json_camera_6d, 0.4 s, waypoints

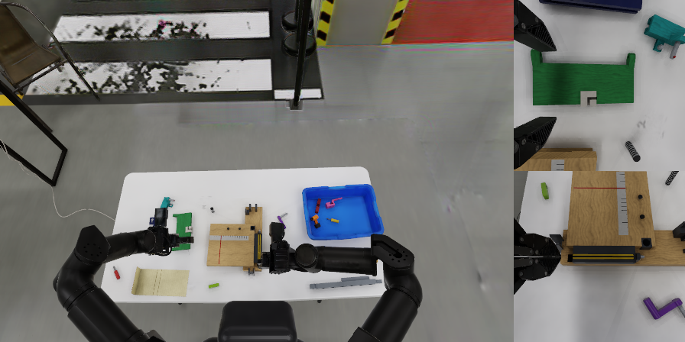R 22 372 1226, -23 39 89, 97 14 19, 0. L -324 306 1342, 16 23 96, 98 -14 -13, 93. Camera 1339, -2 -49 -87
{"right": {"position": [0.022, 0.372, 1.226], "rotation": [0.045, -0.909, 0.414, 0.972, 0.136, 0.192], "gripper": 0.000}, "left": {"position": [-0.324, 0.306, 1.342], "rotation": [-0.105, -0.962, 0.252, 0.981, -0.141, -0.133], "gripper": 0.093}}

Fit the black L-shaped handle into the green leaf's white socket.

{"right": {"position": [0.022, 0.372, 1.226], "rotation": [0.045, -0.909, 0.414, 0.972, 0.136, 0.191], "gripper": 0.000}, "left": {"position": [-0.321, 0.309, 1.355], "rotation": [-0.104, -0.962, 0.253, 0.981, -0.141, -0.131], "gripper": 0.092}}
